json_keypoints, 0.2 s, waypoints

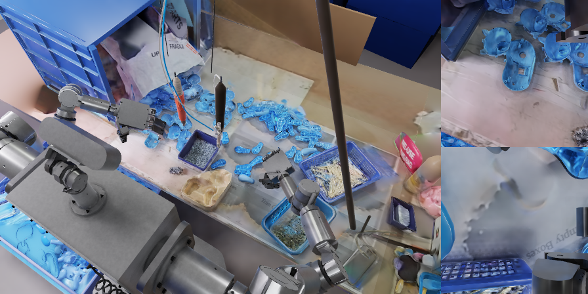R 583 -234 68, 15 -27 -95, -94 -34 -5, 59, tips -58 -58 142, -80 -135 144, -47 -138 137, -6 -90 64. L 378 293 234, -9 36 -93, 82 -50 -27, 122, tips -61 49 146, -90 185 128, -70 213 122, -11 105 32. Camera -97 -384 1211, 49 31 -82, 52 -85 -1
{"right": {"points": [565.1, -201.1, 181.9, 620.0, -220.5, 69.7, 545.5, -247.4, 66.0], "thumb": [-58.2, -58.4, 141.5], "index": [-80.2, -135.2, 144.5], "middle": [-47.4, -137.6, 136.6], "ring": [-5.6, -90.0, 64.0]}, "left": {"points": [388.9, 249.9, 345.8, 436.2, 257.3, 214.8, 319.9, 328.8, 253.9], "thumb": [-61.4, 49.3, 146.1], "index": [-90.1, 184.5, 128.1], "middle": [-69.9, 212.9, 122.2], "ring": [-11.1, 105.0, 32.4]}}

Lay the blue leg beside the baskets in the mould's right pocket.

{"right": {"points": [560.9, -200.0, 188.3, 616.7, -219.0, 76.7, 543.4, -245.5, 71.9], "thumb": [-57.9, -58.8, 141.2], "index": [-80.6, -135.8, 144.6], "middle": [-47.6, -137.9, 136.8], "ring": [-5.6, -90.0, 63.9]}, "left": {"points": [388.9, 249.9, 345.8, 436.8, 256.9, 214.6, 319.3, 329.3, 254.1], "thumb": [-61.2, 50.1, 145.9], "index": [-90.3, 184.7, 128.1], "middle": [-70.2, 213.4, 121.9], "ring": [-11.2, 105.1, 32.4]}}
